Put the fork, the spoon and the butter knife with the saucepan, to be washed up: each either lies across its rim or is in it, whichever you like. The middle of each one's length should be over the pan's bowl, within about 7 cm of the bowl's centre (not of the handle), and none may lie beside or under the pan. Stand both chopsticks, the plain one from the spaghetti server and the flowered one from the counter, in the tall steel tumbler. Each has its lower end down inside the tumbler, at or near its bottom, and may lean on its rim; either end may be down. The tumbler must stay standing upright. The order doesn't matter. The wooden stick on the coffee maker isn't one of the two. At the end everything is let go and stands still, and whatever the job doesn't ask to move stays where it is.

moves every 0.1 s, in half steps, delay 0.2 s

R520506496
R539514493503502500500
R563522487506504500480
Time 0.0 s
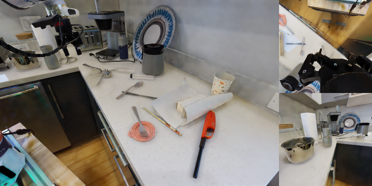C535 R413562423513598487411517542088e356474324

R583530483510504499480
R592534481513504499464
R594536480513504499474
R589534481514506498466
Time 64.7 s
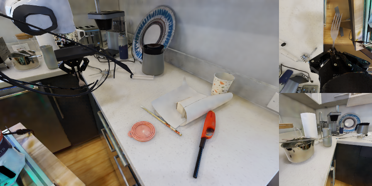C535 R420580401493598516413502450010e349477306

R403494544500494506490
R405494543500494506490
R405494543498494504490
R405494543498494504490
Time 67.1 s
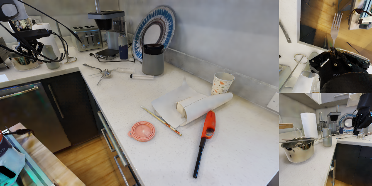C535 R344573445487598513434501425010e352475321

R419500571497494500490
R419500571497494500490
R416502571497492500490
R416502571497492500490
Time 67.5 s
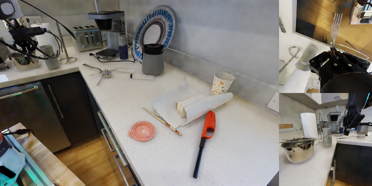C535 R332571453486598513438501422010e354475330

R416502571496494501490
R416502571494494500490
R414504569494494500490
R415504566494494500490
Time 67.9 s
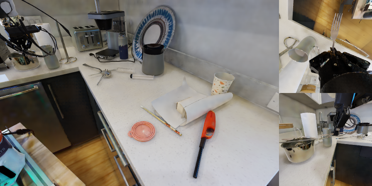C535 R320570461485598513442502418010e355476340

R416504565493494498490
R416506565493494498490
R417506567493496498490
R416508568493496498490
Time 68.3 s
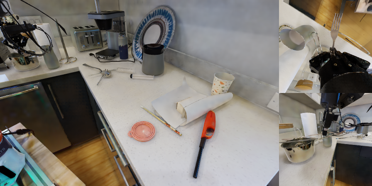C535 R307569470484598513447502415010e356479351

R416512568493498498490
R416514568493500498490
R416518568495502497490
R419520565495502497490
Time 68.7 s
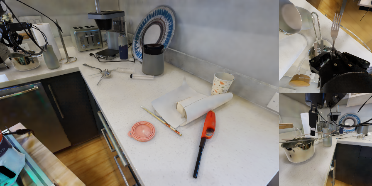C535 R295568478483598512450502413010e356484362

R441520551495504497490
R450526546495504497490
R460530543495504494490
R465532539495504494490
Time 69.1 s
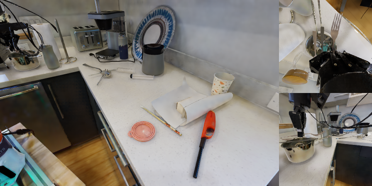C535 R284569485482598511451500413010e353491372

R468532533496506493490
R480536526496506493490
R490536516496506493490
R499536511498506491490
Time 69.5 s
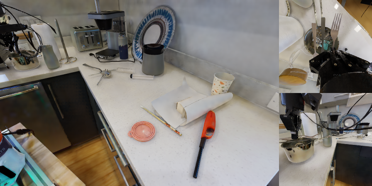C535 R278571489481598510451499413010e351497378

R502536509498504491490
R504536507499504493490
R502536509499504493490
R502534509501504492490
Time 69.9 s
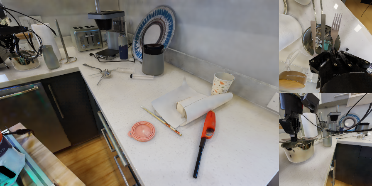C535 R277574490481598509451498413010e350499380

R502528509502504493490
R499524508502504493490
R499520508502504493490
R501520507502504493490
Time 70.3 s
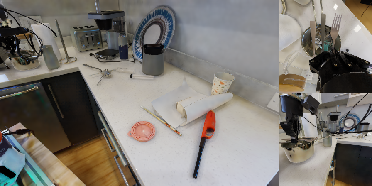C535 R277576490481598508451498413010e350499381

R501520507502504493490
R500518506500504494490
R500512506
R500504506
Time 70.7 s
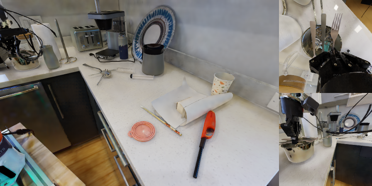C535 R278578490483598509451499413010e349500381

R501504504
R501504502
R502504499
R503504497
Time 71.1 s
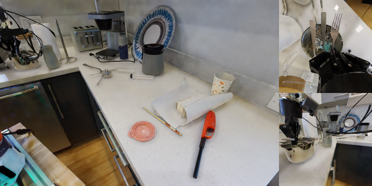C535 R277579491484598510450500414010e348500381

R502502496
R502502496
R502502496
R502502496
R502502496
R502502496499500498514
R502502496499500498513
R502502496500500500513
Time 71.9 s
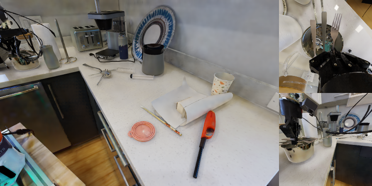C535 R277579491484598509449500414010e348501382

R500498500501500502505
R498492501
R498490501
R498490501
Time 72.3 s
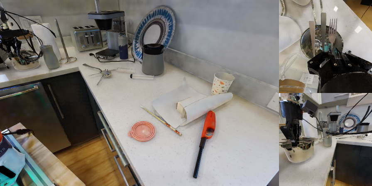C535 R278580491485599508450499414023e348501382

R498490501
R498490501
R500492500
R500496497
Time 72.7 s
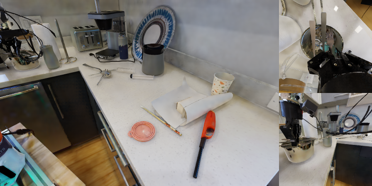C535 R277580491485598508450499414023e348501382

hold
R500502497
R502504496
R502504496
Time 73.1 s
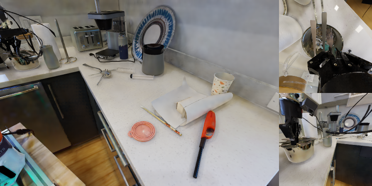C535 R277579491484598509449500414023e348501382

R502504496
hold
hold
hold
hold
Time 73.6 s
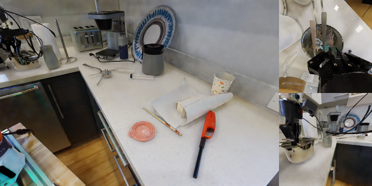C535 R278579491484598509449500414023e348501382

hold
hold
hold
hold
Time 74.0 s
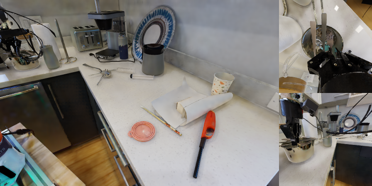C535 R278579491484598509449500414023e348500381

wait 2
R500502500
R502504499
R500508497
R502510496
R503506497
R503502497
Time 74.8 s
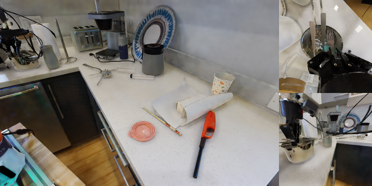C535 R278580491484598509449500414023e349500381

hold
hold
hold
hold
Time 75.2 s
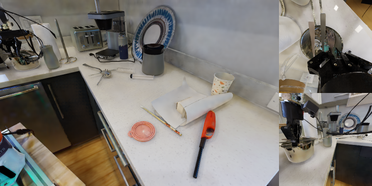C535 R278580490484598509449500414023e349500381

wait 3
R500502500500500500476
R500502500500500500476
R500502500500500500480
R500500500500500500488
R500500500500500500489
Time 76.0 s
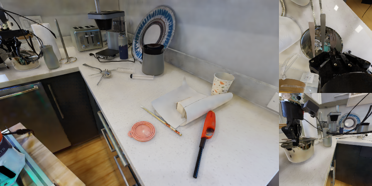C535 R278580490484598509449500414012e349500381

R500500500500500500489
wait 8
R503492500508502491490
R507482499514504483490
R515474495522506473490
R520466493526508466490
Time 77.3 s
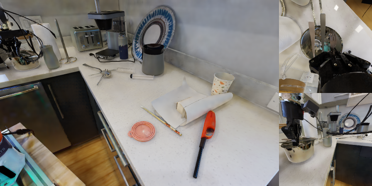C535 R278580490484598510449501414011e349499380

R531472487526510469490
R539480484523510475490
R539488490517508480490
R539494493515508484490
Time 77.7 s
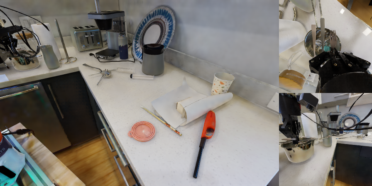C535 R279577488496598519449515415011e347495376

R533494495514506485490
R529496496512506487490
R523494496511506488490
R520498499512504490490
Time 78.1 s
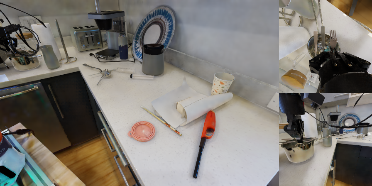C535 R284576486503597524449522417011e347491371

R517502501511504491490
R514506501511504491490
R510504505509504492490
R508500506508504493490
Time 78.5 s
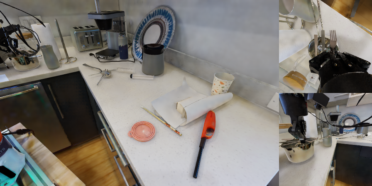C535 R287577484506596526449525418011e348490369

R505498509508504493490
R505498509506504495490
R502498509506504495490
R502498509506504495490
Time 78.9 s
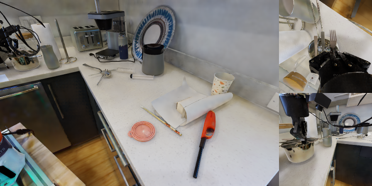C535 R288578484507596527449527418011e348489368

R499498508505502496490
R498496507
R500498506
R500498506
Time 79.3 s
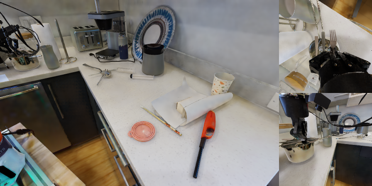C535 R288578484509595529448529420011e347489368

R498498504
R498498504
R497498503
R497498503
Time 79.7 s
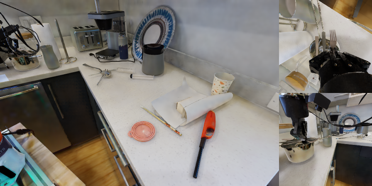C535 R288578485509595530448530420011e347489368

R497498503
R497498503
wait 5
R500504500
R500506500
R500506500
R500506500
R498506501
R498504501
R498504501
hold
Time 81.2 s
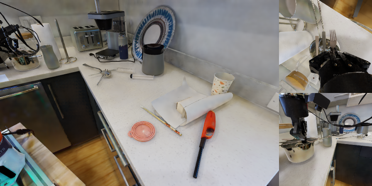C535 R288578485509595530448530420011e347489368

hold
R498502501500500500514
R500502500500500500510
R500502500500500500510
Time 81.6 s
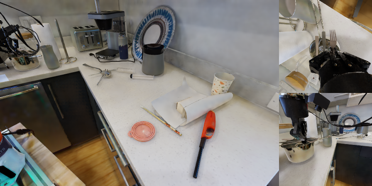C535 R288578485509595530448530420011e347489368

hold
hold
hold
hold
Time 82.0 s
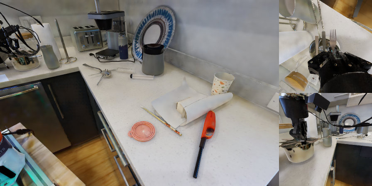C535 R288578485509595529448530420021e347489368

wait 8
R496478493
R495456485
R514440480
R537432473
R568442465
R588460458
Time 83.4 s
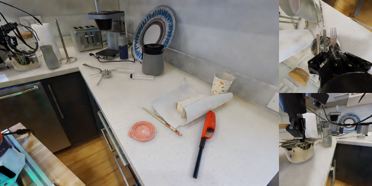C535 R287573486509594532448531420021e347488367

R600480450494502502500
R606492445495506504500
R603500445498512510500
R602502443501518513500
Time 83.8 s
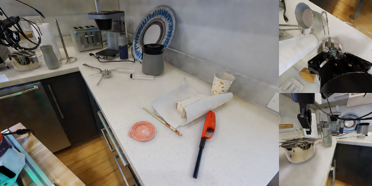C535 R298566484509594531446531422021e350484361

R603506445504526517500
R603506445504532520500
R605506444506538522500
R603506445508542522500
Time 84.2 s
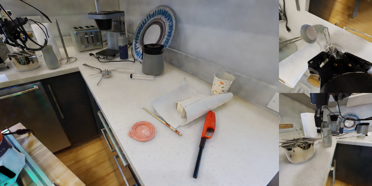C535 R311566480507595531437528428021e354480353

R602508446508542522500
R600510447508544522500
R600512447510544521505
R599512449510544521505
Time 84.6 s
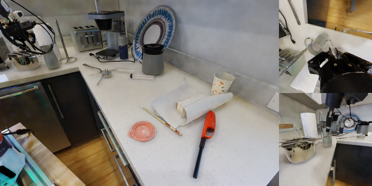C535 R325567477503594534422524442021e356477344

R599514449511544519500
R597514450511546519500
R598516452510546518500
R597518453510546518500
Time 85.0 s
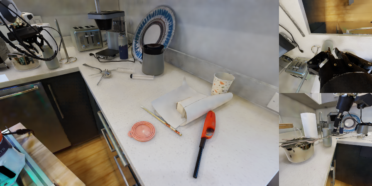C535 R339569473503592538410519461026e357475337

R597520456509546516500
R597522456510546515500
R595522457510546515500
R595522457509546513500
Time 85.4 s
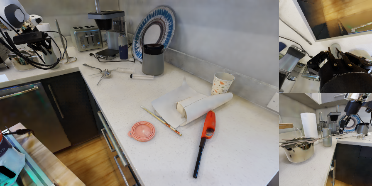C535 R353572470505591542402513483026e358475332

R596522459510546512500
R596520459509548511500
R599518459509548508500
R599518459508546506500
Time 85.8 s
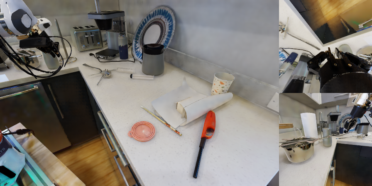C535 R367575466509589545400507506026e358474330

R598516460508546503500
R596516461508546503500
R593514461507546502500
R593514461507546502500
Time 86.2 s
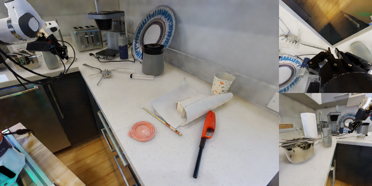C535 R381577463516588545404503529026e358474329

R595512463507548502500
R595512463506548500500
R595512463506548500500
R593514464504546499500
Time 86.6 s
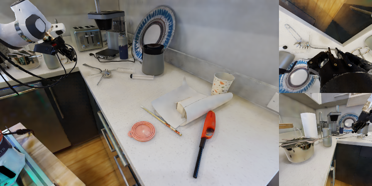C535 R395579460525587543413501550026e358474330

R595518465503544497500
R593522470502540499500
R568520478500528500500
R561522484498520501500
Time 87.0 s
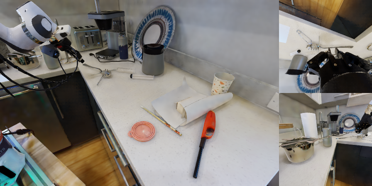C535 R409580455536585539426500568026e358475331

R555522487497516500500
R553524488497514500500
R545522490497510500500
R536524493498508501500
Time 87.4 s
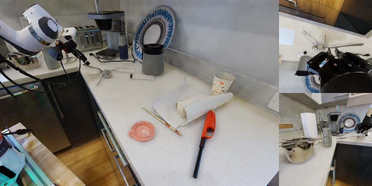C535 R418583453540584536433500574026e360475334

R527524495
R523524496
R520522499
R520522499
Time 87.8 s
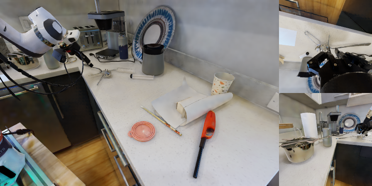C535 R422586451541585534435500576026e362475336

R518522500
R520522499
R516516500
R513512499
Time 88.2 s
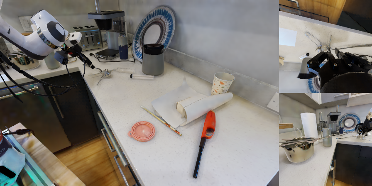C535 R424588451541585534436501576026e364475337

R508506501
R508504501
R508504501
R509504498
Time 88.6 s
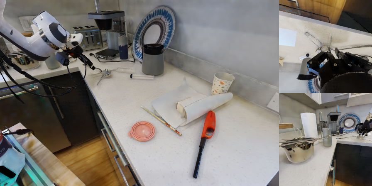C535 R424589451541585534436500577026e366476338

R507504499
R504504499
hold
hold
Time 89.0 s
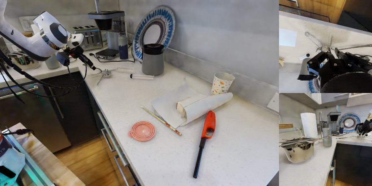C535 R425590451541585534436500577026e366476338

hold
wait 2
R497514497500496500500
R495528497500492500500
R495538494500492500500
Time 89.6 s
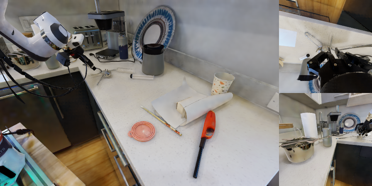C535 R425590451541585534436500577026e367476339

R493544492498494501500
R493540492
R493530492
R496522495
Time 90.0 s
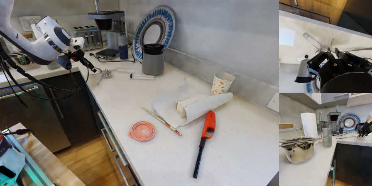C535 R425595451540585535433500575026e369476340

R499518498
R500518500
R500520500
R501518502
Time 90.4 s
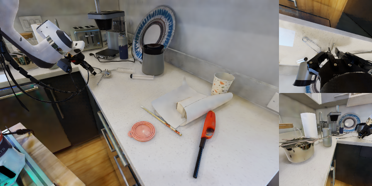C535 R424598450539585535433501574026e372477342

R501512502
R503506503
hold
hold
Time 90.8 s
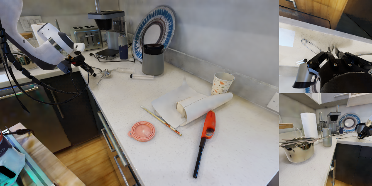C535 R424601450539585535433500574026e373478343

R503500500502498499474
R502500499502498499474
R502500499500500500477
R503500497500500500487
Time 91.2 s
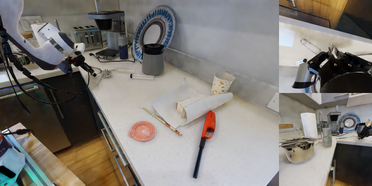C535 R424601450539585535433500574018e374478343

hold
hold
hold
hold
